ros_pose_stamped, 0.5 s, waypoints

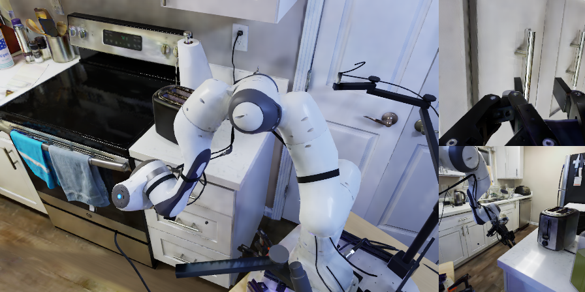R 511 155 -80, 25 -69 -68, -31 61 -73, 40. Camera -222 630 863, 56 -54 -63, -69 -73 1
pose: {position: {x: 0.5115, y: 0.1548, z: -0.0796}, orientation: {x: -0.197, y: 0.896, z: -0.395, w: 0.050}}
gripper: {position: 0.0401}

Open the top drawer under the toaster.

pose: {position: {x: 0.5293, y: 0.1649, z: -0.0756}, orientation: {x: -0.179, y: 0.896, z: -0.399, w: 0.075}}
gripper: {position: 0.0403}
